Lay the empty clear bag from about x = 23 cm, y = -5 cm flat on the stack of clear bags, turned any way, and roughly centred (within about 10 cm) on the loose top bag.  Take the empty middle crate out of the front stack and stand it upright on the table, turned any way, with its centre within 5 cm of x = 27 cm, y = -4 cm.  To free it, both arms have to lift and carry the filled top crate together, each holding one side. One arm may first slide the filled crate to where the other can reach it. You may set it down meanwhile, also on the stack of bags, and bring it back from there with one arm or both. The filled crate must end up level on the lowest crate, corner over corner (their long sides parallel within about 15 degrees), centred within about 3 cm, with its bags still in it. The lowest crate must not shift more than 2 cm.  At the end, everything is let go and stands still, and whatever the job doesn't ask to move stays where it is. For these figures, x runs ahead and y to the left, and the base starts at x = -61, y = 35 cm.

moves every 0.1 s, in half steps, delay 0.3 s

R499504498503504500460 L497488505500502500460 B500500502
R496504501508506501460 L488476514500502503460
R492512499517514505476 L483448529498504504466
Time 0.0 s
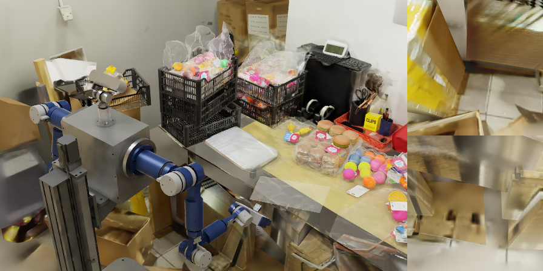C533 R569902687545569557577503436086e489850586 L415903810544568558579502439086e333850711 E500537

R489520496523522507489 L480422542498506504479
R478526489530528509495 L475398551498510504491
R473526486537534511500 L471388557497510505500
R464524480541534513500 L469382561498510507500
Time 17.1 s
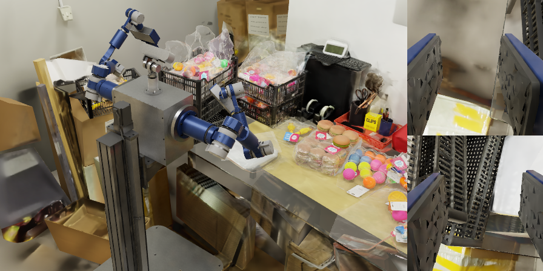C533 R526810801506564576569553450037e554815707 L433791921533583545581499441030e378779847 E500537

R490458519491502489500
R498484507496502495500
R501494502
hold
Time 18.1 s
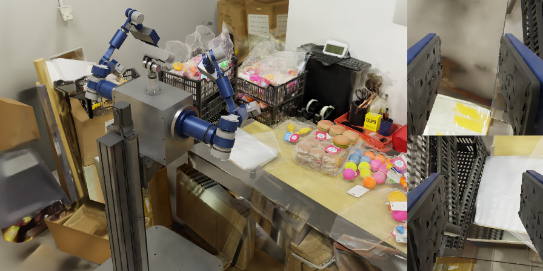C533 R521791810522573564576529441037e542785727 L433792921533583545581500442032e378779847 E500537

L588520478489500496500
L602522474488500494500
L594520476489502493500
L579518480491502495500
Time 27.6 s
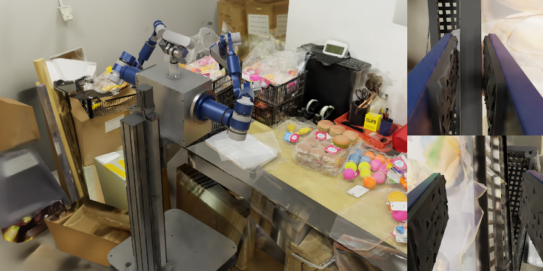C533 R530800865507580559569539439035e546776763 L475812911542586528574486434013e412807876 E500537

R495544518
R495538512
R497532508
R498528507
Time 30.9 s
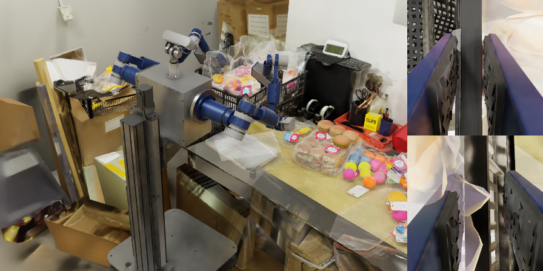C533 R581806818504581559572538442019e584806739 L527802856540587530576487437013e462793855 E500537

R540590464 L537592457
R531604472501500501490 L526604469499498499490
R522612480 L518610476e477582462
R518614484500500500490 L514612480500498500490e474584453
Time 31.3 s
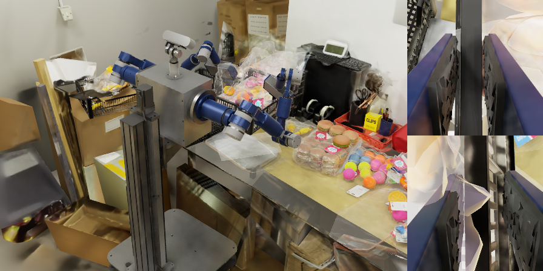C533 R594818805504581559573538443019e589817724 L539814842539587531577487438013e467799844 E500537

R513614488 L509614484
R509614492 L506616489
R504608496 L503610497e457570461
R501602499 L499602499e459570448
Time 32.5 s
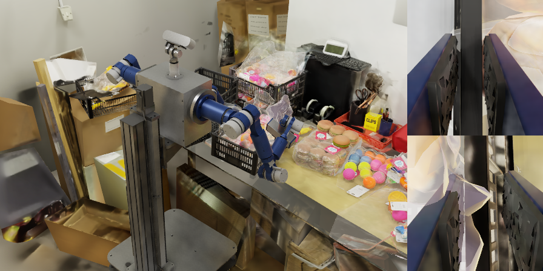C533 R599872800503581559573538444019e573842695 L544868836540586531578487439013e451833824 E500537

hold
hold
hold
R500500500501500501514 L500498500500498500514
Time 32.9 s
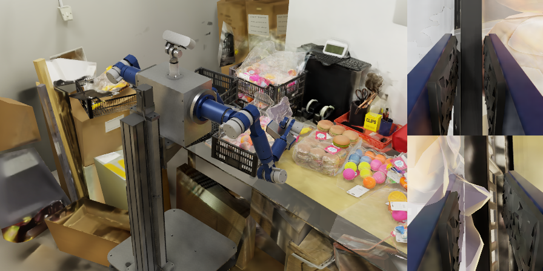C533 R599874800503581559573538444019e572842694 L544870836540586531578486439013e450834821 E500537

R500500500500500500512 L500498500500498500510
R502486496500498500505 L497486497e503504473
R500474494 L495472494e506502465
R499452490 L491452492
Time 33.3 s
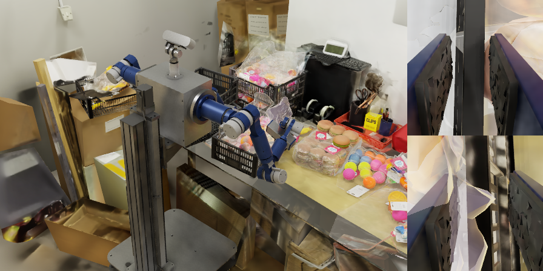C533 R600874800503580559573539443028e572842694 L544870837539586532579486440022e450834821 E500537

R499436484 L489432494
R502422490502500496519 L489412502
R503412497503502495519 L487402512e538468482
R504392504503502495506 L476390530496502493500e529474490
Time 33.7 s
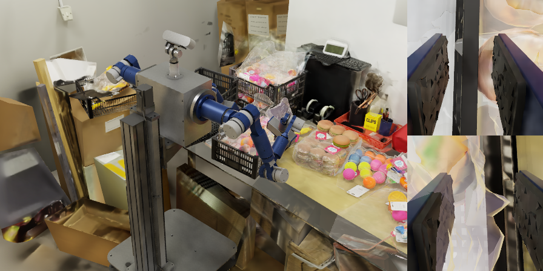C533 R599866799503580560573540444030e575841695 L543861836540586532579485441023e452833817 E500537

R506378510503502492500 L464384538494504487500
R508372512505502490500 L449392551494504484500
R505372512506502492500 L440400559491504481500
R495374521506502492500 L426426574495504488515
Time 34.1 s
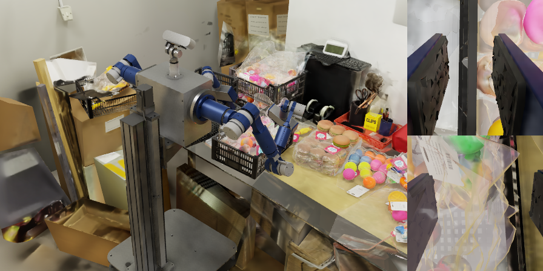C533 R600846798507579561573538443049e582835703 L539839839544585529577481440023e459827816 E500537

R483378532506502492500 L416448583497502494515
R459400550506500495500 L408474590503498500505
R440422565506498495500 L405488592505498503500
R421454576 L404494594505498506500
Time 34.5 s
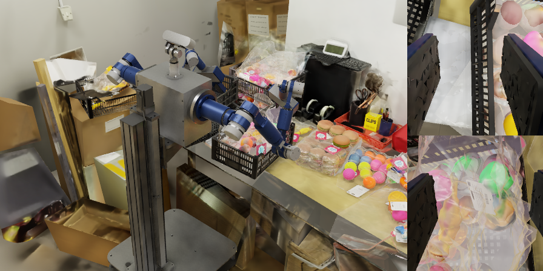C533 R600819802513576564574536443049e589822718 L524821854553581524573470439035e459824825 E500537

R410474583504498499500 L405492592507496505500
R404490585504496502500 L404494594507496505500
R403498587504496502500 L404494594505498506500
R403500587504496502500 L404492594505498506500
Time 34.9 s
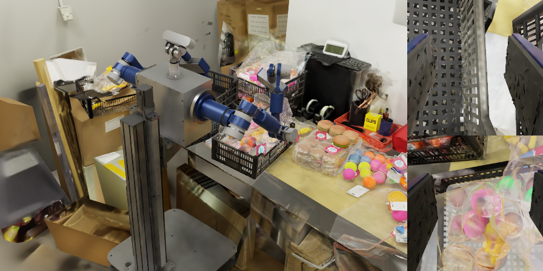C533 R587805816515573567575536444049e585812734 L505818873551581528575474439037e454823838 E500537

R403498587506496500500 L404492594505496506500
R404500585 L404494594504496504500
R402500585503496500500 L404494594505498503500
R402500585504496502500 L404492594507498505500
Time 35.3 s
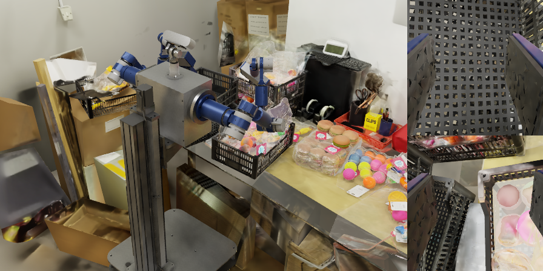C533 R567804835512571569575539446049e571809745 L484816893547582532577479440037e444821851 E500537

R402500585504496502500 L404494594505496506500
R408520580 L404492594505496506500
R414538574500498497500 L404494594505498506500
R430572557496502493500 L413494583504498504500
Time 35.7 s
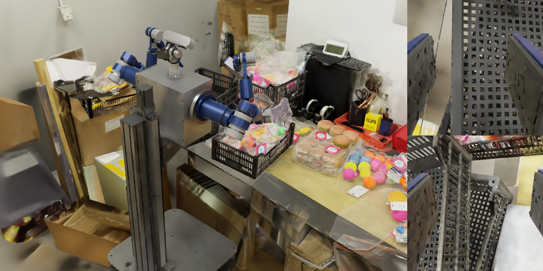C533 R547805853511569571575541449049e557804753 L464815914544582537579484441037e430818863 E500537

R442596543495504491500 L424494574503496503500
R460598530495504491500 L448496549
R469590522495502491500 L467498529503500503500
R478562514498502494500 L485500513
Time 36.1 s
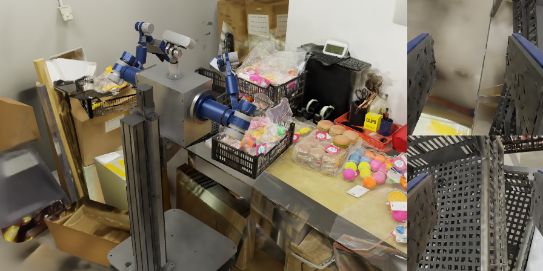C533 R531815868513569571576539448049e544800757 L445814932540582540581489442037e417814870 E500537

R485538508497502497500 L496502504
R496518504
R499506501
hold
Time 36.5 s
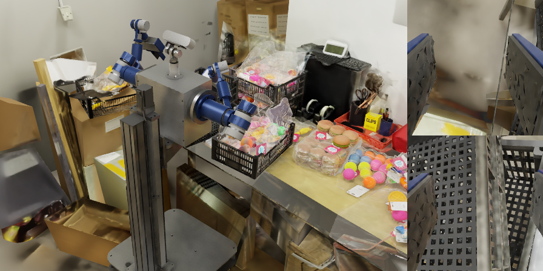C533 R525832872519571568576533445049e537802757 L439813938539582542581491443037e412812873 E500537

hold
R498514504
R498528510499496499500
R496550517
R494566524500496500500
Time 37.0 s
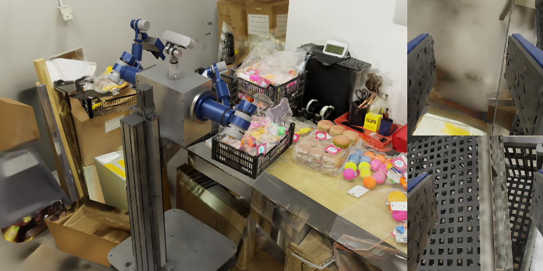C533 R525833872519571568577533445049e536801757 L439813938539582542581491442037e412812873 E500537

R496566522
R499558520
R499544514
R499532511
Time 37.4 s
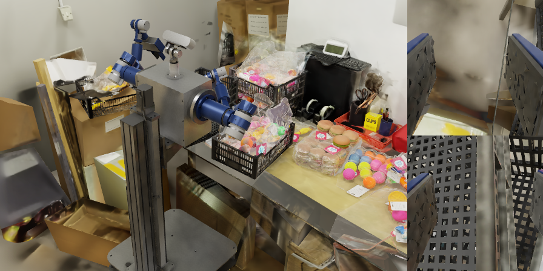C533 R524844876518571569578532446049e535801757 L439813938539582542581491442037e412812873 E500537

R500518506500500500460
R499506501500500500460
R500502500500500500473
R499500501499500501483
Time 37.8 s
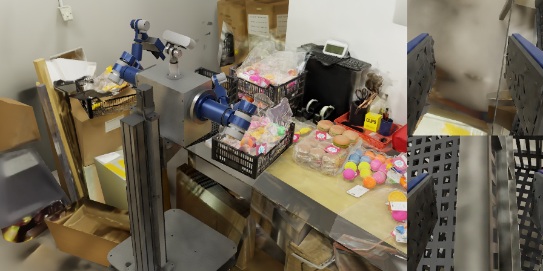C533 R524853879518571568578532446038e533799758 L439813938539582542581491442037e412812873 E500537

R499500501500502503487
R499498501501502501488
R500500500500500500489
R500500500500500500490
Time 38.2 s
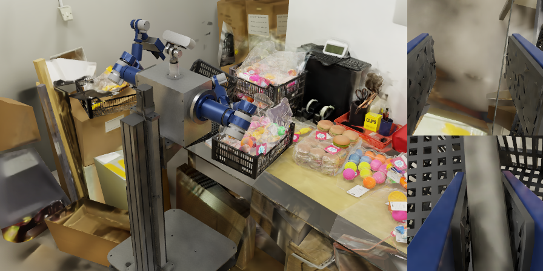C533 R524854879518572567579530447012e533798758 L439813938539582542581491442037e412812873 E500537

R500500500500500500490
R500488500500500500490
R500474500
R501440501
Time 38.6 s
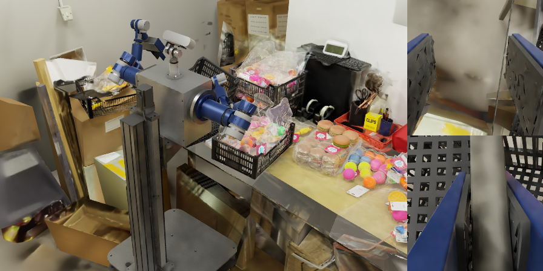C533 R524854879518571568578531446011e533798758 L439813938539582542581491442037e412812873 E500537

R503412503501498501490
R503386503
R504374502501496501490
R504368502
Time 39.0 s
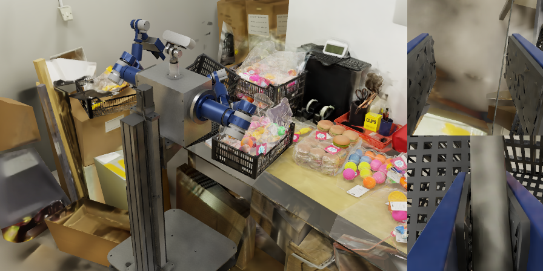C533 R525845879518572567579531446011e533796759 L439813938539582542581491442037e412812873 E500537

R503368503503498503490
R504368502503496503490
R507368499
R524384484
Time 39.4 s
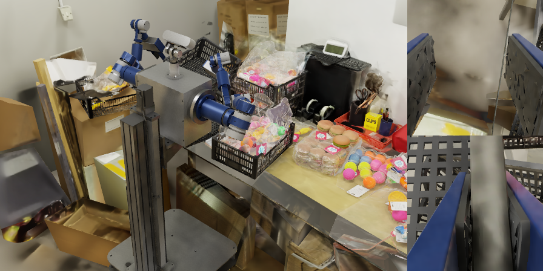C533 R526819879515572568579532448011e534787761 L439813938539582542581491442037e412812873 E500537

R540402473500498497490
R567438451498500494490
R586464434498502494490
R599486425495502494490
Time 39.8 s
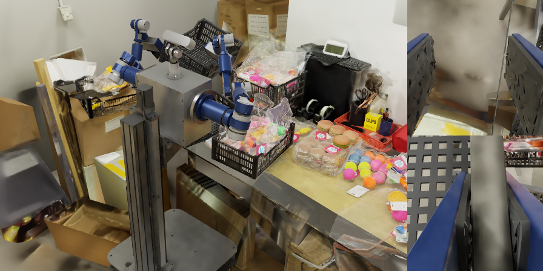C533 R529791876513571569580533450011e536776763 L439813938539582542581491442037e412812873 E500537

R604498421495502494490
R605502420496504493490
R604504418496504493490
R602502420496502493490
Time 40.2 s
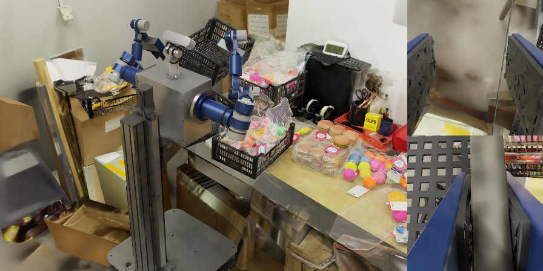C533 R546786863516572567581529449011e546780763 L439813938539582542581491442037e412812873 E500537

R604500418493502493490
R604500418493504493490
R604500418496504493490
R602502420496502493490
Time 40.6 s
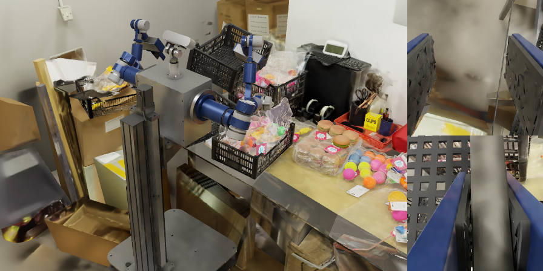C533 R568786846521574564582523447011e560789758 L439813938539582542581491442037e412812873 E500537

R604502418496502493490
R604500418496504493490
R603502417495504494490
R601502415495502494490
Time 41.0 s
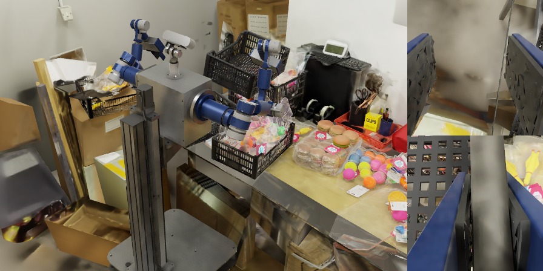C533 R590786829526574561582516445011e574793752 L439813938539582542581491442037e412812873 E500537

R601502415496502493490
R601502415498504494490
R601504415496502496490
R600504414496502496490
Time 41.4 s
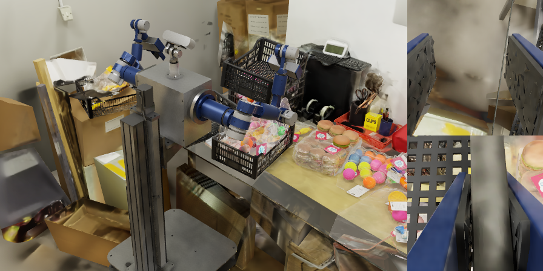C533 R611786811531575558582511443011e587795743 L439813938539582542581491442037e412812873 E500537

R599504412496502496490
R599504412496502496490
R599506412
R597506411497502497490
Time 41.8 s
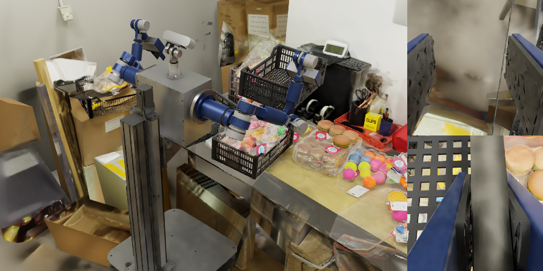C533 R632786794534575556581506442011e599796730 L439813938539582542581491442037e412812873 E500537

R596506409
R589518407497500497490
R582530403
R552556403497500497490
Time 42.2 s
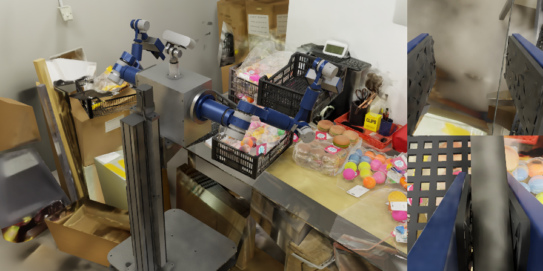C533 R653787775536575555581503442011e608796716 L439813939539582542581491442037e412812873 E500537

R528576405
R499596418497498497490
R476608428
R463610434
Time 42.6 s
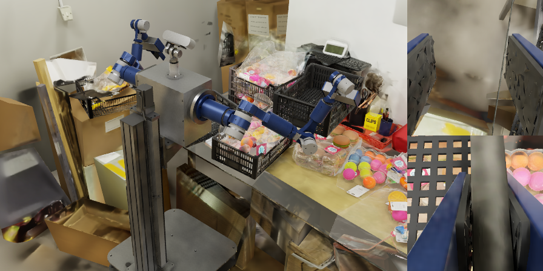C533 R667795755538575554581501442011e611802701 L439813939539582542581491442037e412812873 E500537

R458612438499498501490
R457612442
R457610442
R455610441501498501490
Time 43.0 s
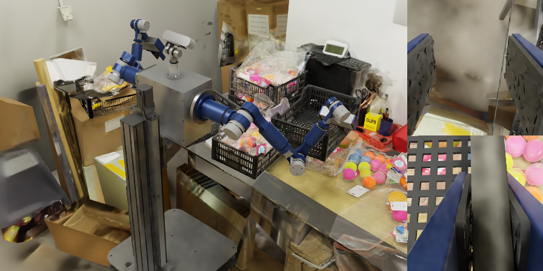C533 R662817740539575554582499442011e601822690 L439813939539582542581491442037e412812873 E500537

R455612441
R456616445499498501490e393556434
R459618451e391544428
R473622470499496501490
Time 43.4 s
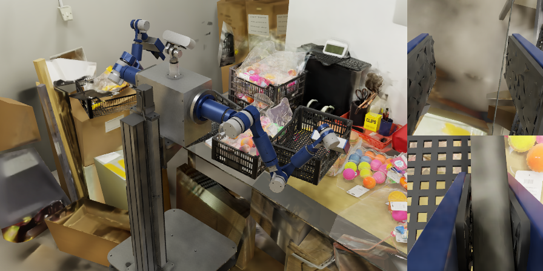C533 R653840728538575555583499444011e582838681 L439813939539582542581491442037e412812873 E500537

R485626489
R490604498e438510470
R491580502e458502462
R498554507
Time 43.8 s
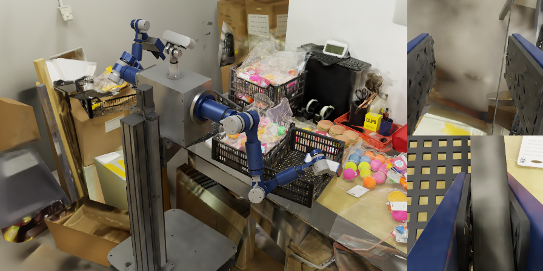C533 R647864719537575555584498445011e562847671 L439813939539582542581491442037e412812873 E500537

R501538510
R503530516
R503528516e501496483
R505524514e503494479
